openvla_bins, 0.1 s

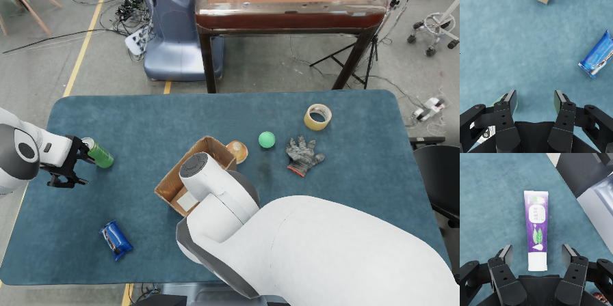R 40 225 733, 35 62 70, -48 76 -43, 64. L -412 51 700, 16 37 92, -19 92 -34, 50. Camera 847, -2 -41 -91

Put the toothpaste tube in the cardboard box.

129 132 134 128 128 128 191 128 128 128 128 128 128 150
